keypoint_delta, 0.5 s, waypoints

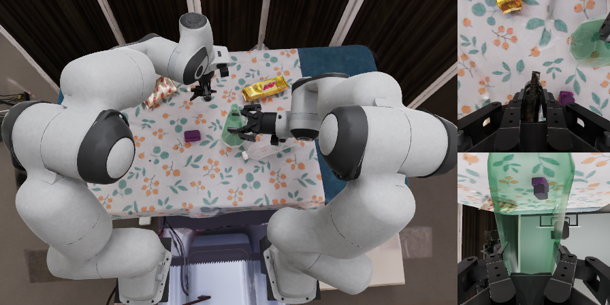R 12 917 470, -95 26 19, -20 -1 -98, 56. L -84 896 582, 2 100 0, 17 0 -98, 20. Camera 1077, 0 93 36, 100 1 0

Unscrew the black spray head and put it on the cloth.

R498501501492499461508501539 L503573506489501521497501481
